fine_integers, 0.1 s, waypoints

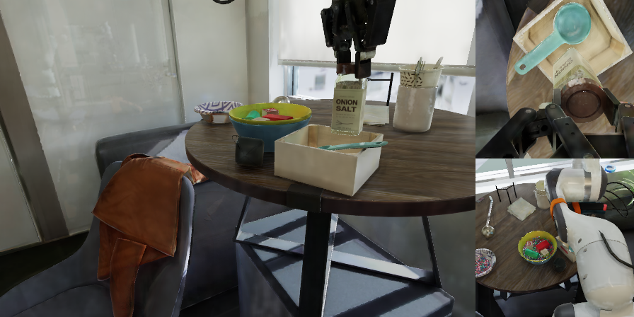R 552 -472 168, 9 -8 -99, 65 76 0, 46. Camera 76 -607 215, 74 57 -37, 59 -80 -5
55154,-47204,16788,10420,28439,-675,4568

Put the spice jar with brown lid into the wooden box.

55678,-48010,12578,10266,28424,-627,506
